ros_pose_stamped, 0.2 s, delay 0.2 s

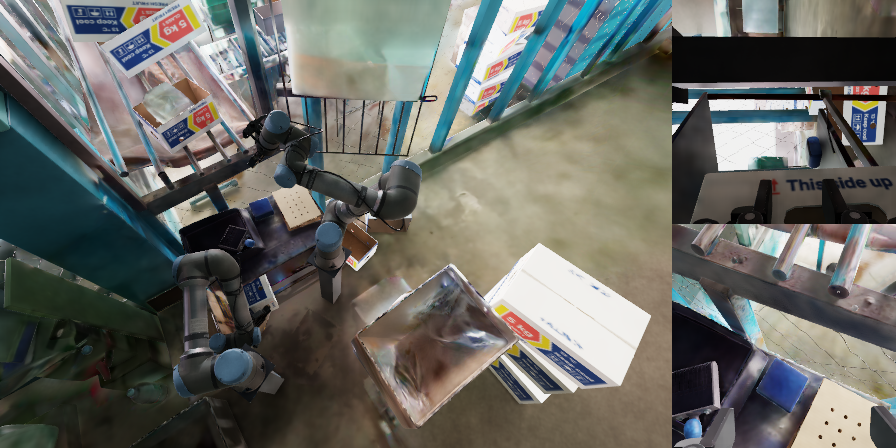R 376 -364 1045, 49 1 -87, 0 -100 -1, 87. L 159 38 409, -15 -98 -9, 1 9 -100, 36. Camera -371 214 2070, 27 -41 -87, -84 -54 0
right_pose: {position: {x: 0.3763, y: -0.3643, z: 1.0453}, orientation: {x: -0.967, y: 0.000, z: -0.254, w: 0.005}}
right_gripper: {position: 0.0875}
left_pose: {position: {x: 0.1591, y: 0.0381, z: 0.4088}, orientation: {x: -0.053, y: -0.736, z: 0.672, w: 0.054}}
left_gripper: {position: 0.0361}

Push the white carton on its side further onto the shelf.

right_gripper: {position: 0.0876}
left_pose: {position: {x: 0.2518, y: -0.0208, z: 0.4084}, orientation: {x: 0.020, y: -0.737, z: 0.675, w: -0.018}}
left_gripper: {position: 0.0363}
